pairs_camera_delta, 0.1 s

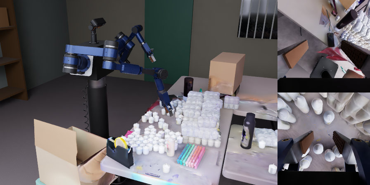R 213 143 1827, 32 84 44, 38 31 -87, 48. L 137 -278 2366, 52 85 11, 16 3 -99, 75. Camera 847, 0 -94 -34

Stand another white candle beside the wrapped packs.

R: position x=-27 y=+5 z=-6 rotation rx=+0.6 ry=-9.5 rz=-3.2 grip=+2
